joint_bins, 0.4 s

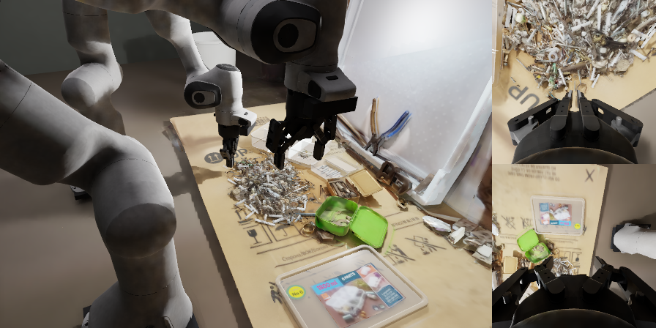R joints 0 -39 0 -153 0 112 45, 329 -303 302, -3 1 -100, -100 1 3, 85. L joints -28 6 4 -156 -3 162 -22, 366 141 48, 0 -1 -100, -70 -71 1, 11. Camera -20 -766 647, 38 76 -53, 90 -44 0

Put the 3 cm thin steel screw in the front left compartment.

128 128 128 128 128 128 128 255 128 128 128 128 128 128 128 32
